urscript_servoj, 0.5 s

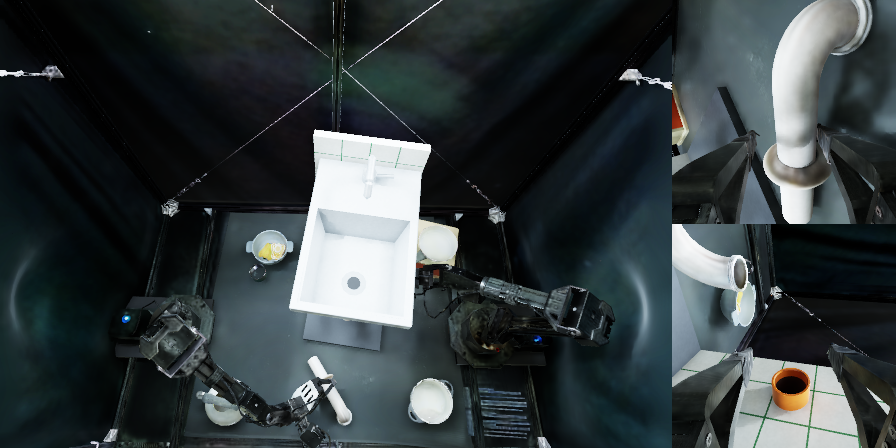R joints -30 -23 54 -55 -27 -43, 130 -88 240, 12 96 -25, 4 25 97, 59. L joints -37 25 19 75 44 -44, -167 3 45, 30 -71 -64, -48 46 -74, 46. Camera -219 2 1236, 44 -1 -90, 2 -100 2
servoj([-0.5291, -0.3990, 0.9372, -0.9609, -0.4689, -0.7552]) # right
rq_move(4) # right
servoj([-0.6450, 0.4320, 0.3366, 1.3099, 0.7599, -0.7604]) # left
rq_move(58) # left

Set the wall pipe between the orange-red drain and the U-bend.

rq_move(0) # right
servoj([-0.6458, 0.4483, 0.3375, 1.3139, 0.7560, -0.7679]) # left
rq_move(63) # left
